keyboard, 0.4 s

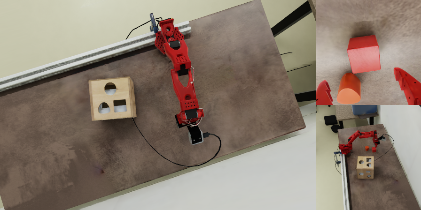R 113 906 5, -1 100 -2, -94 -2 -33, 56. Camera 989, 1 100 5, 100 -1 0

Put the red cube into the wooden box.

> f30 w15 i2 q1 x1
